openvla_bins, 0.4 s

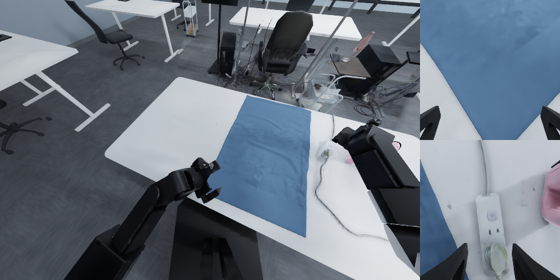R 610 15 548, 38 16 91, 65 65 -39, 45. L 12 148 472, 62 10 78, 45 77 -46, 100. Base. Camera 590, -1 -51 -86

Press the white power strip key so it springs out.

135 128 137 124 127 128 0 128 128 128 128 128 128 255 128 128 128
